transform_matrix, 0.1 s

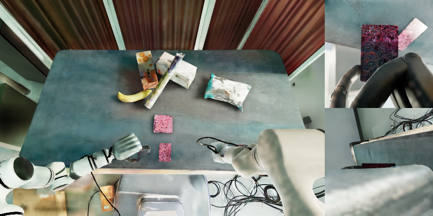R 311 -323 86, -23 -79 -57, 19 54 -82, 55, tips -23 88 134, -31 132 144, -30 81 87, -46 85 74, -65 86 72. L 324 73 84, -28 -47 -84, 52 -81 28, 54, tips 6 87 136, 19 133 146, 23 83 92, 38 90 76, 56 92 67. Camera 194 -30 854, 42 1 -91, -2 -100 -2
right matrix: -0.956 0.189 -0.225 0.311 0.293 0.537 -0.791 -0.323 -0.029 -0.822 -0.569 0.086; gripper: 0.055; thumb: -0.023 0.088 0.134; index: -0.031 0.132 0.144; middle: -0.030 0.081 0.087; ring: -0.046 0.085 0.074; little: -0.065 0.086 0.072
left matrix: 0.808 0.518 -0.282 0.324 0.353 -0.808 -0.472 0.073 -0.472 0.282 -0.835 0.084; gripper: 0.054; thumb: 0.006 0.087 0.136; index: 0.019 0.133 0.146; middle: 0.023 0.083 0.092; ring: 0.038 0.090 0.076; little: 0.056 0.092 0.067

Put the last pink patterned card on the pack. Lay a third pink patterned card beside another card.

right matrix: -0.947 0.138 -0.291 0.314 0.322 0.390 -0.863 -0.346 -0.005 -0.910 -0.414 0.094; gripper: 0.043
left matrix: 0.730 0.577 -0.366 0.332 0.352 -0.776 -0.523 0.075 -0.586 0.253 -0.770 0.092; gripper: 0.043
